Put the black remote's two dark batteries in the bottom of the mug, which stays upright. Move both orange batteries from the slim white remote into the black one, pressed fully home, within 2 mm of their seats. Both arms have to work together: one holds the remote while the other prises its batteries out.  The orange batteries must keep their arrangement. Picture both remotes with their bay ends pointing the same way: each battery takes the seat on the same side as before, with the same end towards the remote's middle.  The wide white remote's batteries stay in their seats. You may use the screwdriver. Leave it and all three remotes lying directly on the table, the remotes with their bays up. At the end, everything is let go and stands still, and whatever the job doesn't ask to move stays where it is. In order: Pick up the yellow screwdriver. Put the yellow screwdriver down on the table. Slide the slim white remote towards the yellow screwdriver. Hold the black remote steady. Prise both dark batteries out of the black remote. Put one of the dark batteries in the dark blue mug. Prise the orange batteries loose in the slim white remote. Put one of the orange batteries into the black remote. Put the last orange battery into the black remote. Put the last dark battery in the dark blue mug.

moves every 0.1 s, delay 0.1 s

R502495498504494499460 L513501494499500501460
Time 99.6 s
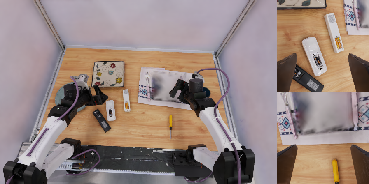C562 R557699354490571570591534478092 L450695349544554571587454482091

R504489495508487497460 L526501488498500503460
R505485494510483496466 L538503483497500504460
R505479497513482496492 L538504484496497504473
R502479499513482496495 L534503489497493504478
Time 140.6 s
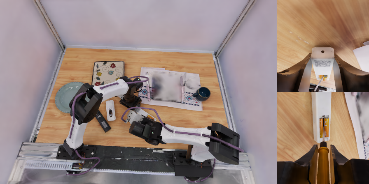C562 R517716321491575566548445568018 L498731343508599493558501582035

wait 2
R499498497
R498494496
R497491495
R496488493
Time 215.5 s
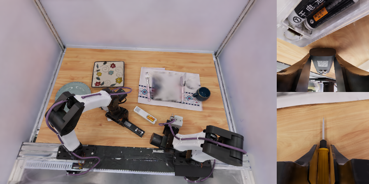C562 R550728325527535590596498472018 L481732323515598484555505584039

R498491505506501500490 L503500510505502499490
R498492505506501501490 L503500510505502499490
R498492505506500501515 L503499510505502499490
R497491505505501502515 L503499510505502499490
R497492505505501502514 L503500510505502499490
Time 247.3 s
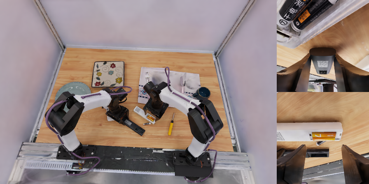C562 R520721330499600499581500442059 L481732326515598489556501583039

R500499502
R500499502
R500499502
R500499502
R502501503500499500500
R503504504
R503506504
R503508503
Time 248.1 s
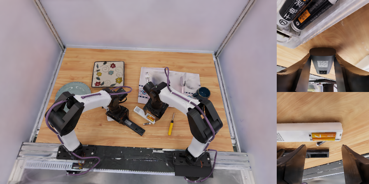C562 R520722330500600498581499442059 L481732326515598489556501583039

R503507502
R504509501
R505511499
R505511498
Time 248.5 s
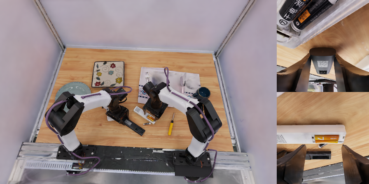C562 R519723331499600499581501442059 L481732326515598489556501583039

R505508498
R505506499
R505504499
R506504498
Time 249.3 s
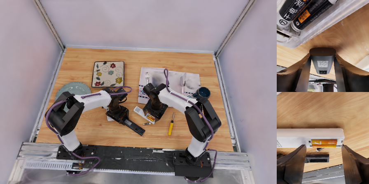C562 R520725330499600498582500443059 L481732326515598489556501583039

R502500501
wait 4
R500501500
R500502500
R500503500
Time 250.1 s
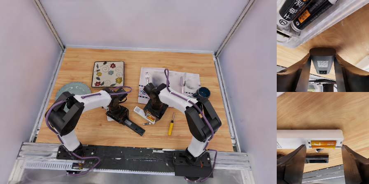C562 R520726330499600498582500443059 L481732326515598489556501583039

R500503500
R500504501
R500504501
R500503501
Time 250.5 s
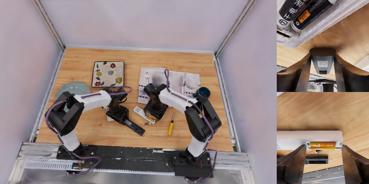C562 R521726330499600499582500443059 L481732326515598489556501583039

R500502501
hold
hold
R499501500500499500473
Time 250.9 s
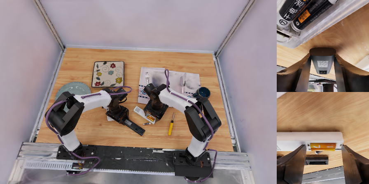C562 R521727330499600499582500443059 L481732326515598489556501583039

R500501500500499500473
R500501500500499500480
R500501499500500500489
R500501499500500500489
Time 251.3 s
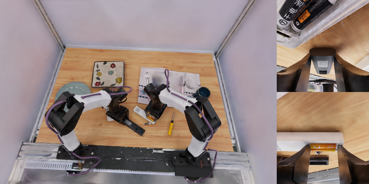C562 R520727330499600499582500443044 L481732326515598489556501583039

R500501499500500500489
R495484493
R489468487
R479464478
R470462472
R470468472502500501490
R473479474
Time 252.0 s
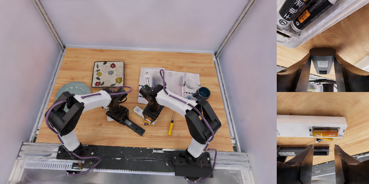C562 R515722325500600498584499446032 L481732326515598489556501583039

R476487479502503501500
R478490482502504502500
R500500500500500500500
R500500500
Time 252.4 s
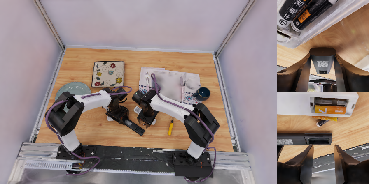C562 R509721317501600497585498447032 L481732326515598489556501583039

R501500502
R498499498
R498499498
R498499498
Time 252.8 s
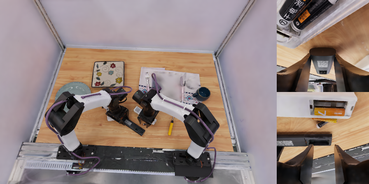C562 R510721318501600497584497446032 L481732326515598489556501583039

R498499498
R503497504501500501527
R509496511501501501527
R514496517501502501520
R516495520502502501500
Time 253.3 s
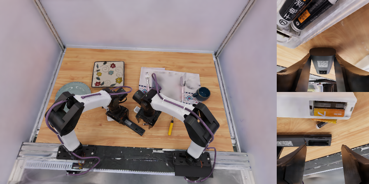C562 R511721319501600497584497446058 L481732326515598489556501583039

R515495519502502501500
R512495516
R508495512
R506496511502500502500
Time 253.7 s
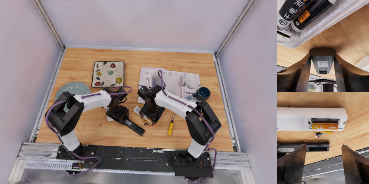C562 R515721324501600497583497444059 L481732326515598489556501583039

R505498510
R505499511503501502500
R506500510
R506501510
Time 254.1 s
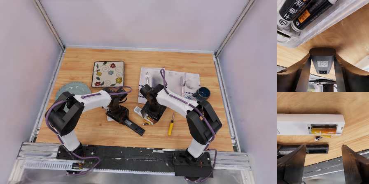C562 R517721326501600497582498443059 L481732326515598489556501583039

R505500508
R503499507
R502498504
R501498504
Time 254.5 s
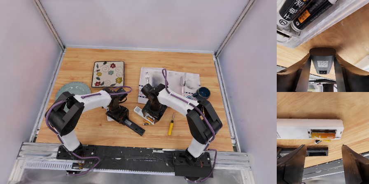C562 R518722327500600498582499443059 L481732326515598489556501583039

R501498504
R501498504
R501497503
R501497503
R500498502
R500498501
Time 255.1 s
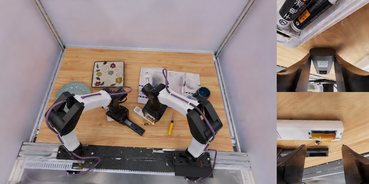C562 R519722328500600498582499443059 L481732326515598489556501583039

R500498501
R500498501
R499498501
R499498501
R499498501
R499498501
R499498501
R499498501
R501499502500502500500
R502500503500503500500
R502504503
R501506502
R500507500
R501510499
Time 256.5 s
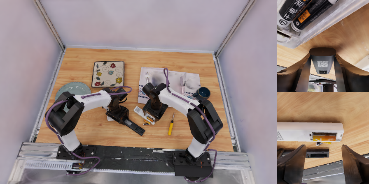C562 R519722329499600499582500442059 L481732326515598489556501583039

R502512497
R502512497
R502510497
R501508498
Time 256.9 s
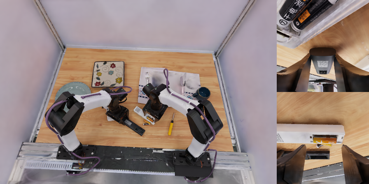C562 R519723329499600500582501442059 L481732326515598489556501583039

R502508497
R502507497
R502507497
R502507497
R502507497
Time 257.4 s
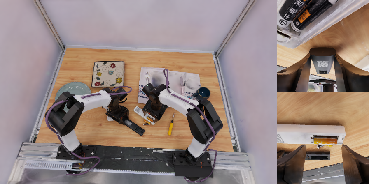C562 R519724329499600500581501442059 L481732326515598489556501583039

R502506497
R501504498
hold
hold
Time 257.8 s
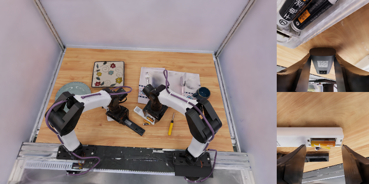C562 R519725328500600499581499441059 L481732326515598489556501583039

hold
R500501500
R500502500
R500504500
R500505500
R500505500
R500505500
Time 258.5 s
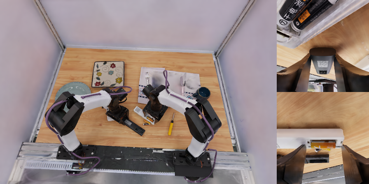C562 R519726328500600498581499441059 L481732326515598489556501583039

R500503500
hold
hold
hold
R500502500500500500471
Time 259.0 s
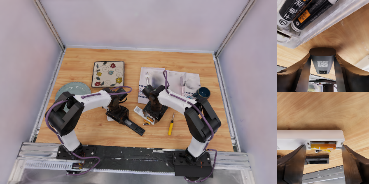C562 R519727328500600498581499441059 L481732326515598489556501583039

R500502500500500500471
R501502499500500500479
R501502499500500500488
R501502499500500500488
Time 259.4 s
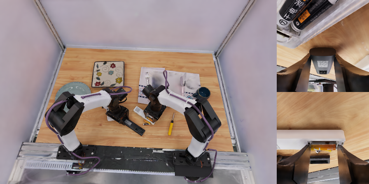C562 R519727329499600499581500441043 L481732326515598489556501583039

R501501499500500500488
R501501499
hold
hold
R501501499
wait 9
R501497499
R501492499
R501486499
R501479499
R493471493
R486464486501499500490
R476465479502498501490
R470469473502497502490
R476476478502498502490
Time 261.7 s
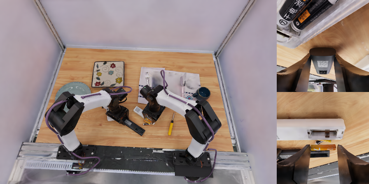C562 R516723325501600498581498442043 L481732326515598489556501583039

R480482482
R481485486502501502490
R480487486502500503490
R481488487502499503490
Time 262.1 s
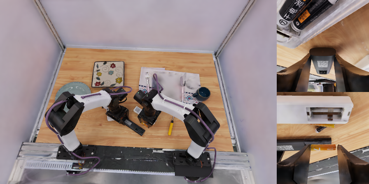C562 R511722319502600498582497443043 L481732326515598489556501583039

R484491491502499503490
R487493494502500503490
R488496495502500503490
R490498495
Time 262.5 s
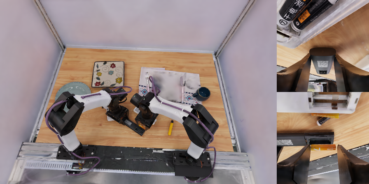C562 R507722316501600499583498444043 L481732326515598489556501583039

R491500494
R492501494
R493500495
R495499496
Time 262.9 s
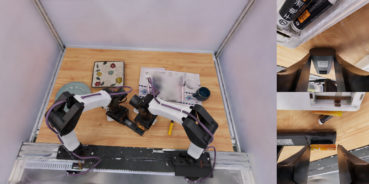C562 R506724315500600499582499443043 L481732326515598489556501583039

R496497496
R496496496
R497496496
R497496496
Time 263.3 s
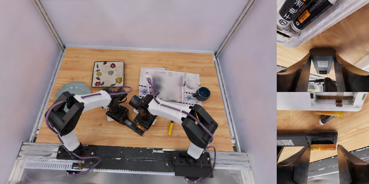C562 R506724315500600499582500443043 L481732326515598489556501583039

R497496497
R497496499
R497496500
R498496501
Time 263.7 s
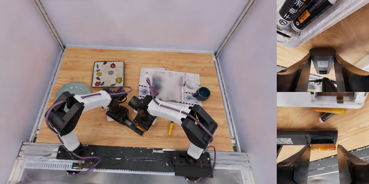C562 R505724314500600499583500444043 L481732326515598489556501583039

R498496501
R498496501
R498497501
R499497500
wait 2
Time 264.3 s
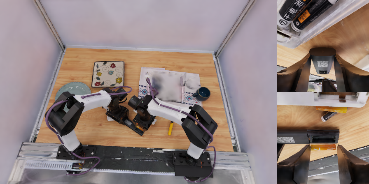C562 R504723314499600500583500444043 L481732326515598489556501583039

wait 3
R499500501
R498501502500499500490
R498504502
R499508501
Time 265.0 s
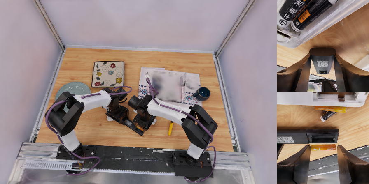C562 R504723314499600500583500444043 L481732326515598489556501583039

R500510500
R501513500
R501515500
R502516499
R503516498
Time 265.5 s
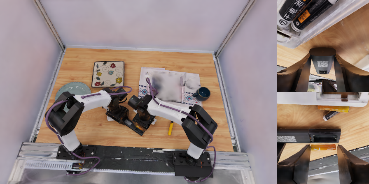C562 R504723315499600500583501444043 L481732326515598489556501583039

R504514498
R505513497
R505513497
R505513497
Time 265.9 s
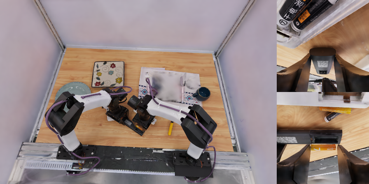C562 R503724315498600501583502444043 L481732326515598489556501583039

R504511497
R502506499
hold
hold
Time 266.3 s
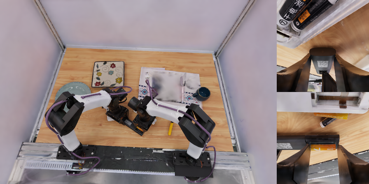C562 R504727314500600499583499444043 L481732326515598489556501583039

hold
hold
hold
R501500500
